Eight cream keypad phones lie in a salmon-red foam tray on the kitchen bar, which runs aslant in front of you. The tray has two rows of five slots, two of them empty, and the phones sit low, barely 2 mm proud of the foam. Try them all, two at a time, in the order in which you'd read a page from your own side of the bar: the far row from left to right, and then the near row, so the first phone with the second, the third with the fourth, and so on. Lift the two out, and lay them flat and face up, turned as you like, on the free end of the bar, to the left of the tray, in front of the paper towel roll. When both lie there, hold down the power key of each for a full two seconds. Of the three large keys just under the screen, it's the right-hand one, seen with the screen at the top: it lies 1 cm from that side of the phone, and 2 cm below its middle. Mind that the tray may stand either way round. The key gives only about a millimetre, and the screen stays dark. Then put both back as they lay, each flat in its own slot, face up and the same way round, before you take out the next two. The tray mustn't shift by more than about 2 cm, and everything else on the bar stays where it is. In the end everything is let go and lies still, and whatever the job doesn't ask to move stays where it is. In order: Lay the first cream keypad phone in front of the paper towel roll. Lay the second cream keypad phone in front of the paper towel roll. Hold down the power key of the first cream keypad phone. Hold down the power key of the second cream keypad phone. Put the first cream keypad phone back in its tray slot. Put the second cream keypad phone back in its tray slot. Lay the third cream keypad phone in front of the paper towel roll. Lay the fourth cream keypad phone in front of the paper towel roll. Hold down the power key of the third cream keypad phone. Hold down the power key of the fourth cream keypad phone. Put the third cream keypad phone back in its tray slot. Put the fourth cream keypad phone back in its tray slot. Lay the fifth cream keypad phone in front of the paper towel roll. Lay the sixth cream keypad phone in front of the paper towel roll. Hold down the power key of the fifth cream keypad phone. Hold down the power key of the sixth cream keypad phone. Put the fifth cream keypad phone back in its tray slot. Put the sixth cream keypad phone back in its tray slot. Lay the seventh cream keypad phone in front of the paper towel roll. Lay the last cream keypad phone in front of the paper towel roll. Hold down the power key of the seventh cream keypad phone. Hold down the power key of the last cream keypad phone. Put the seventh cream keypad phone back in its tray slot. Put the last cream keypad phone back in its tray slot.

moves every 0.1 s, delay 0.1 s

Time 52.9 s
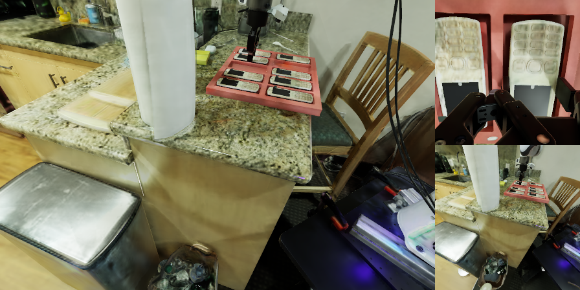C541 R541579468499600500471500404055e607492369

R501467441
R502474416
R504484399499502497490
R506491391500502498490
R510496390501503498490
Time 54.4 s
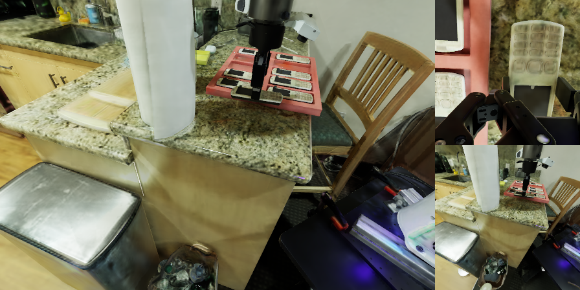C541 R533571370501600497474498403055e627459318

R511503418503504501490
R511515436503504501490
R511525452503504501490
R510530474503503501490
R510531489502503500490
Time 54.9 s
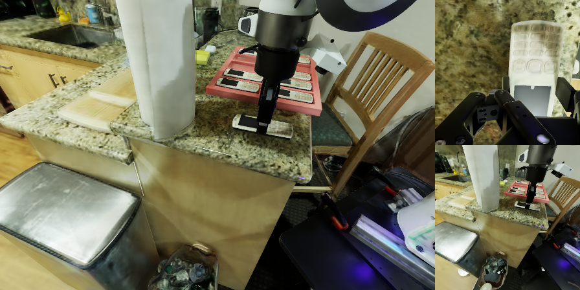C541 R533576345500600499474499403055e633458309

R508526498501503500490
R505523501501503500490
R503516501501503500490
R503510501502503500490
R503505501502503500490
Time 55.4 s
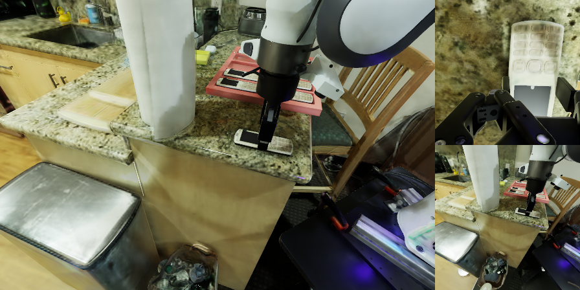C541 R535583344500600498474498404055e631458309

R503505501502503500490
R503505501502503500490
R503505501502503500490
R503505501502503500490
R503505501502503500490
R501503500502503500514
R500501499502503500512
R500492499502503500533
R501484499502503499527
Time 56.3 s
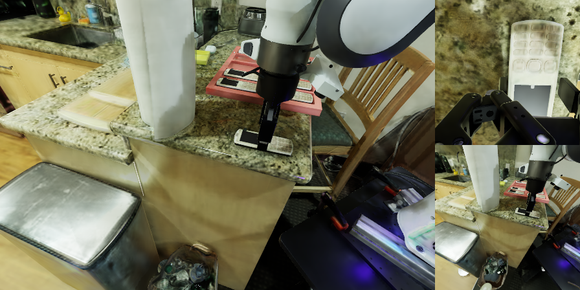C541 R535583344500600499473499404065e632458309

R504473514502502499518
R509464528501502499509
R516469555
R521477575
R523489587
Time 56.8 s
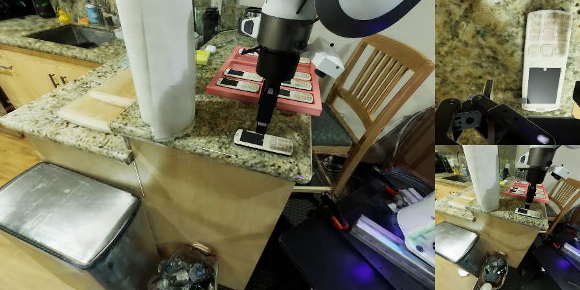C541 R534574353498600499472499404088e633458309

R523497591501500497500
R520502590500500496500
R517504589499499496500
R515504590499499496500
R514504591499499496500
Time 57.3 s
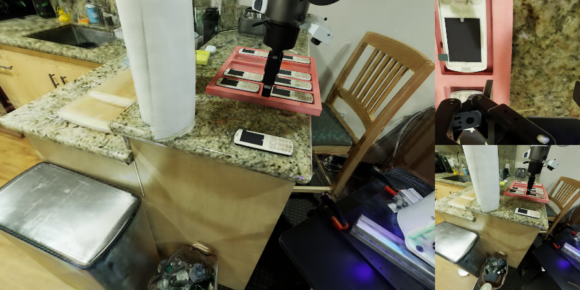C541 R542571386497600501471500404088e630459319

R514504591499499496500
R514504591499499496500
R514504592499499496500
R514504592499499496500
R514504593499499496500
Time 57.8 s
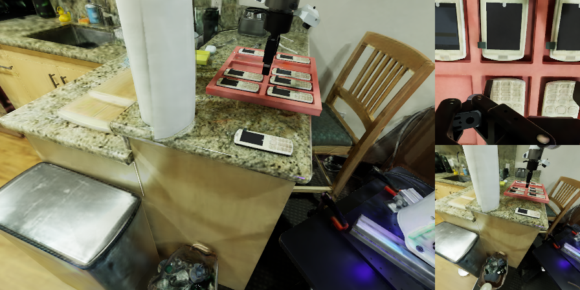C541 R547571420497600501471500404088e623464336

R514504594499499496500
R514504595499499497500
R514504595499499497500
R513504594499499496500
R512504593499499496500
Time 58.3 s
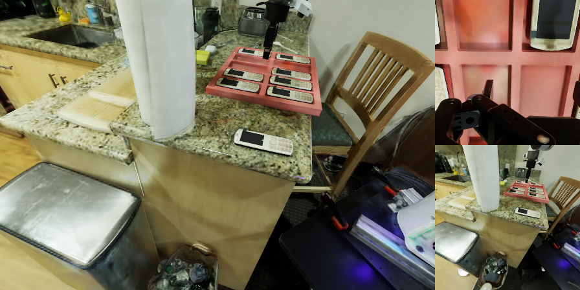C541 R553572453497600500471500404088e617475355

R509507586500499496500
R508510579500500497500
R505518559500500497500
R503524542500500497500
R501524524500499496500
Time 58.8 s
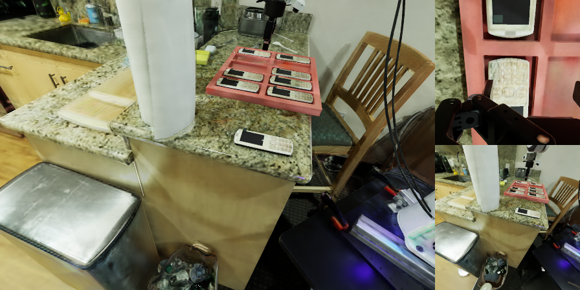C541 R557575480497600500471499404088e612493373

R500520513500499496500
R501512507501499496500
R502506504501500496500
R502501503501500496500
R502499503501500496500
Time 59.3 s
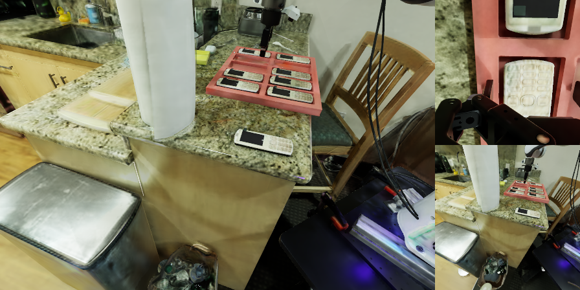C541 R556582484497600499471498404088e611502378

R503499502501500496500
R503499501501500496500
R504500501501500496500
R504500501501500496500
R504500501501500496500
R503500501
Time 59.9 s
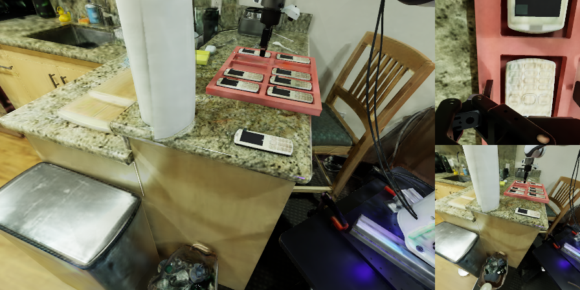C541 R556581484498600499472499404088e611502378

hold
hold
hold
hold
hold
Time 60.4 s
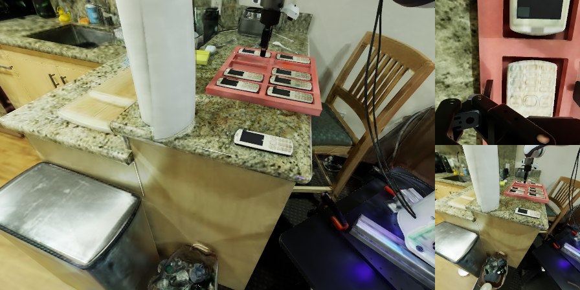C541 R557582484501600500472500404088e610503378

hold
hold
R500500499500500500460
R500501499500500500460
R500501499500500500460
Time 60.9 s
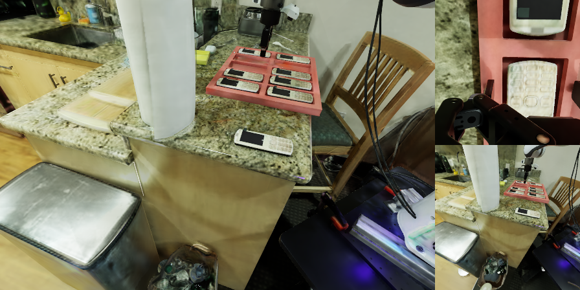C541 R557582484501600500471500404080e610503378

R500502499500500500460
R501504500500500501460
R502506501500500501460
R502507501500500501460
R502508501500500501460
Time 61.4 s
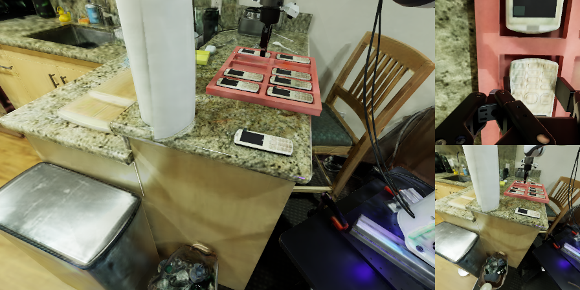C541 R556580484501600500471500404054e610502378

R502496501
R502485501
R501473487
R500462473
R499467445
R498474418
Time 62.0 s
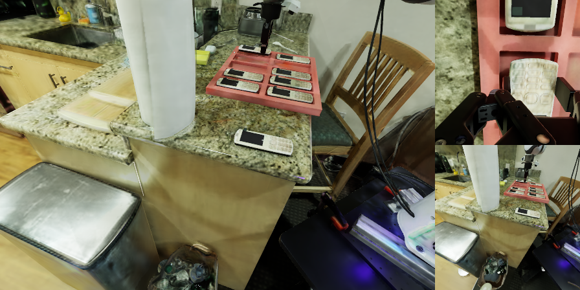C541 R556575482500600500471500404054e610499375

R498484399
R500492387
R506500380
R511506377
R513508379
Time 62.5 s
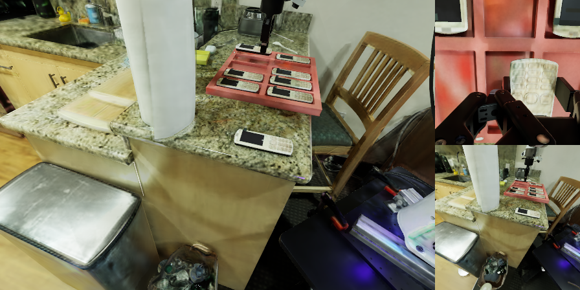C541 R551568454500600499471500404054e614477357

R512504383
R510500386
R509498388503500502490
R508497390503500502490
R507498392502501503490
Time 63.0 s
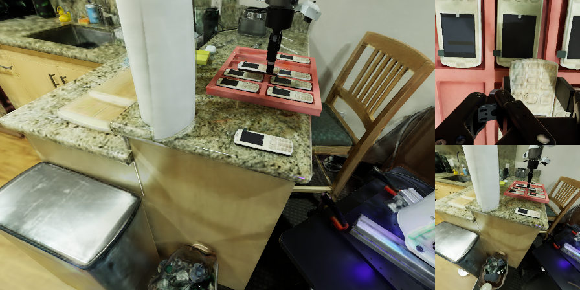C541 R550570416503600498472499404054e623463335

R507499394502501503490
R508500396502501503490
R508503403503501503490
R509507410503501503490
R510519429503501503490
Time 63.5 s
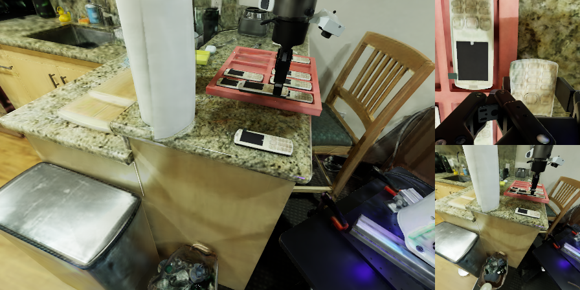C541 R548570380503600498472499404054e633458315

R511530446503501503490
R511535469502501503490
R510536483501501503490
R508530493501501503490
R505526495
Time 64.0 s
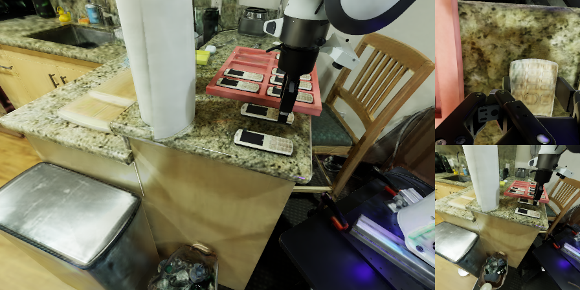C541 R550579364502600500472500404054e637458308

R503518496
R503512496
R503508496
R503506496
R503506496
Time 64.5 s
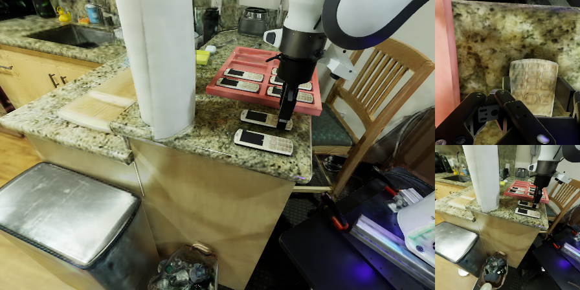C541 R550582364501600500472500404054e636458309

R503506496
R504505496
R504504496
R504504496
R504504496
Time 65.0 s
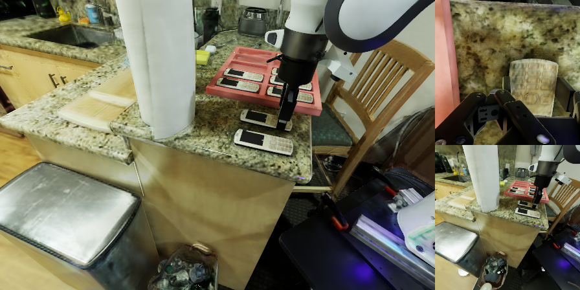C541 R550583364500600501472501404054e636458308

R502502497499501500514
R500500499499500499512
R500491499499500499515
R500481499499500499509
R492477483
